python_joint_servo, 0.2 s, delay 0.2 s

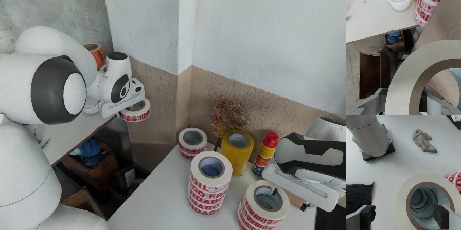R joints 10 -21 -6 -160 6 123 -113, 306 -266 219, -27 10 -96, 37 93 0, 77. L joints 3 3 5 -133 9 141 -9, 529 388 246, 9 11 -99, 82 -57 1, 34. Camera -126 -6 873, 73 19 -66, 26 -97 0
right.servo_j([0.171, -0.375, -0.110, -2.792, 0.103, 2.150, -1.968])
right.gripper.move(0.077)
left.servo_j([0.047, 0.058, 0.090, -2.314, 0.149, 2.468, -0.155])
left.gripper.move(0.034)

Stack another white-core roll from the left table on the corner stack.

right.gripper.move(0.078)
left.servo_j([-0.077, -0.021, -0.038, -2.507, 0.261, 2.556, -0.500])
left.gripper.move(0.000)
